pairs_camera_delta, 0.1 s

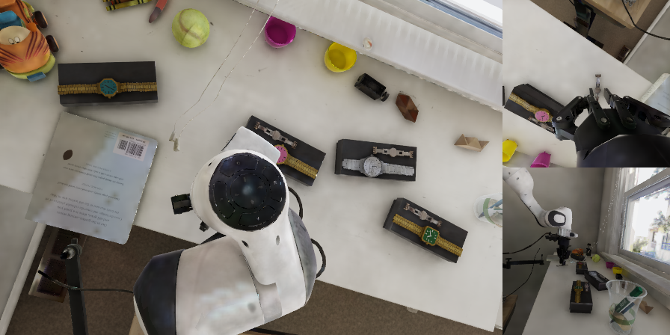R -66 49 686, -18 8 98, -96 20 -19, 32. Camera 709, 21 -7 -98

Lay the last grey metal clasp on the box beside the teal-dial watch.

position x=-1 y=+5 z=+3 rotation rx=+0.5 ry=-1.6 rz=-0.8 grip=-1
